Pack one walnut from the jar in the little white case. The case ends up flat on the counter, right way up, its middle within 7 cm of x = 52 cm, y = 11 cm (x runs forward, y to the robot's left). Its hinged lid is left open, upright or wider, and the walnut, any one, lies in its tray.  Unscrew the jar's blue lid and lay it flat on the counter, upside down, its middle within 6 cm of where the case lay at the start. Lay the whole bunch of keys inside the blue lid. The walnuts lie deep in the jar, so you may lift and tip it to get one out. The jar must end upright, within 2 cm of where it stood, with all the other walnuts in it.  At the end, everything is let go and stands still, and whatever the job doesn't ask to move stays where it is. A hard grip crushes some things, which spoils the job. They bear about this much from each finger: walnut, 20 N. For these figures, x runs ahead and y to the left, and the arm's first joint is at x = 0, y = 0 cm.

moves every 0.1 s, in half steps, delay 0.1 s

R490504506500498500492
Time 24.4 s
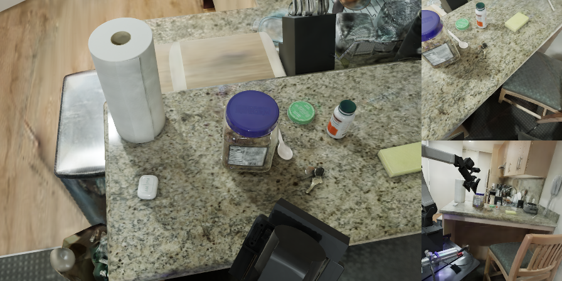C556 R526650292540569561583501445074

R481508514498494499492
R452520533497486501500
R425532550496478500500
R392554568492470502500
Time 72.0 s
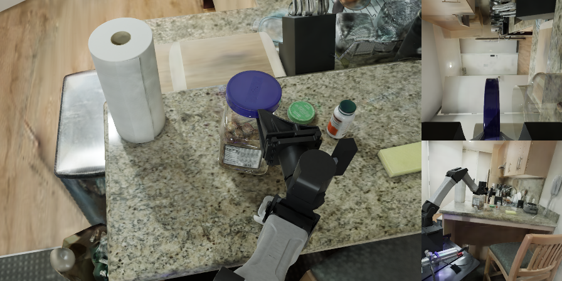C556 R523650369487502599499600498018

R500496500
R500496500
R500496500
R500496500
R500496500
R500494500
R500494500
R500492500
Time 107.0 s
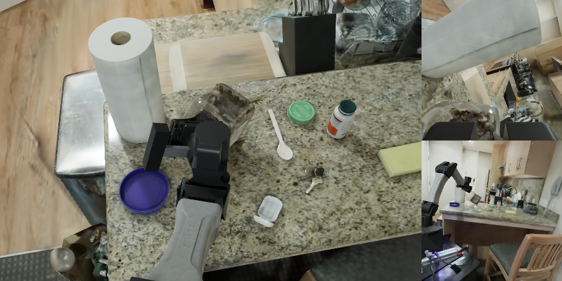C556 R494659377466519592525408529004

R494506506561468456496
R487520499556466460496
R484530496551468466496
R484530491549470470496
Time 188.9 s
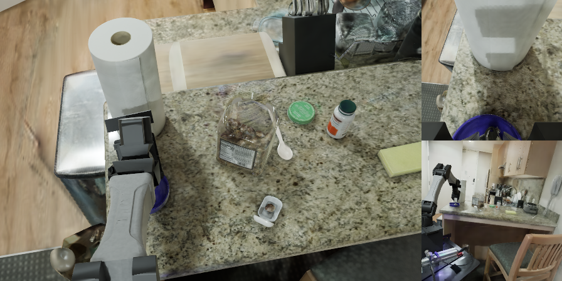C556 R459692359481576563596501528032

R509362450
R511356426506500501500
R514364412506500501500
R514384403
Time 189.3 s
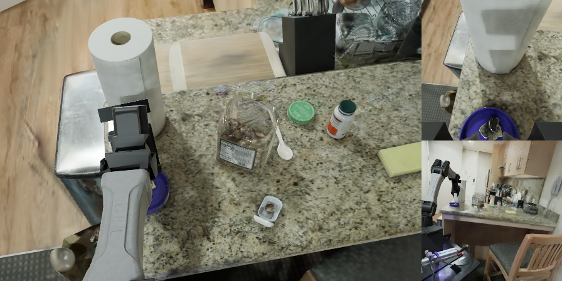C556 R460675353481573565596500528032

R514420421
R512450436497500501500
R509472455
R509482464
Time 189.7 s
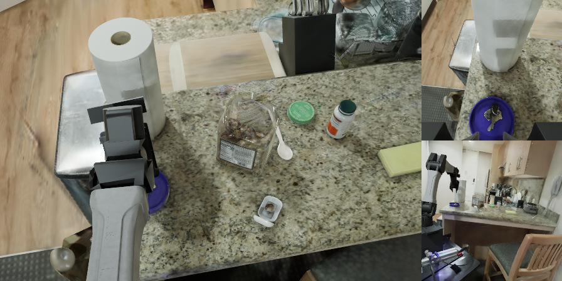C556 R461667345481572566596500528032

R508478473
R508472477
R508472477
R508472482
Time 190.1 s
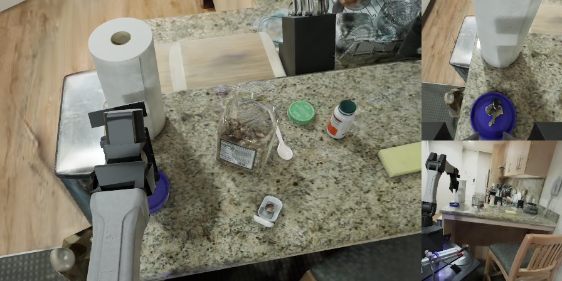C556 R461667344481573565596501528032

R505478487
R501492494
hold
R498508499
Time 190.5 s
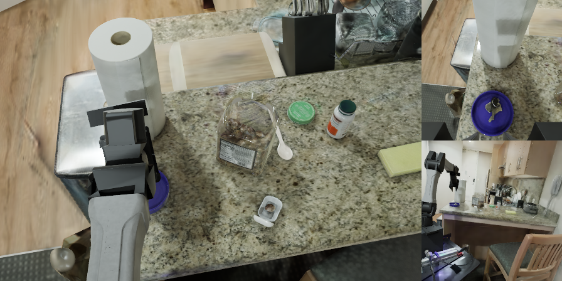C556 R462663342480572566596501528032

R500506500
R499506502
R499506502
R499506502
R499506502
R499506502
R499504502
R499504502
R499504502
R499504502
R499502502
R498502504
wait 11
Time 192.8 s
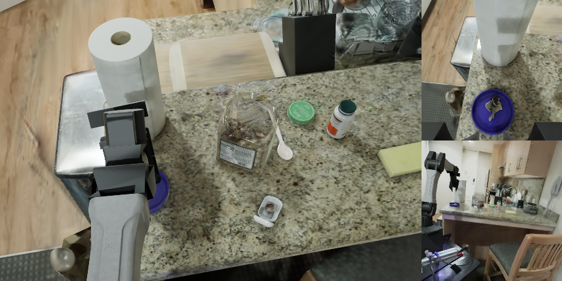C556 R462664342481573565596501528032

hold
R501496503
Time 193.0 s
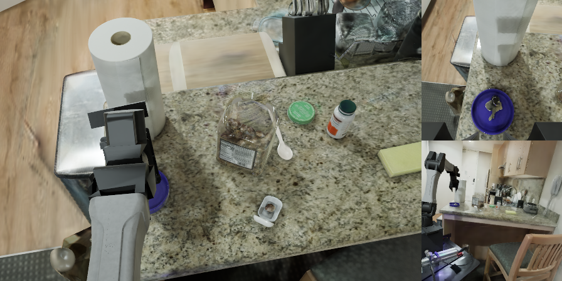C556 R462665342481573565596501528032

done
